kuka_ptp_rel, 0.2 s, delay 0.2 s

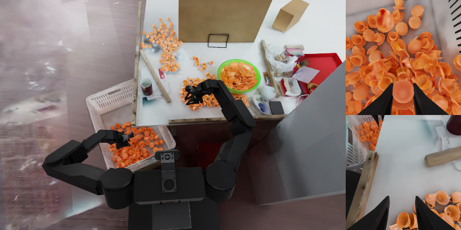R joints -70 32 62 -57 -88 75 67, 513 -125 367, -9 70 -70, 99 11 -2, 36. L joints 53 -63 -83 96 47 -41 -31, 340 266 161, 7 -43 -90, -99 -15 0, 27. Camera -123 -20 1371, 48 -1 -88, -5 -100 -2

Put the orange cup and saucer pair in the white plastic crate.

R: GRIP(36.9)
L: PTP_REL {A1 -0.46, A2 0.57, A3 -0.02, A4 -0.84, A5 -0.76, A6 0.11, A7 0.68}
L: GRIP(0.0)
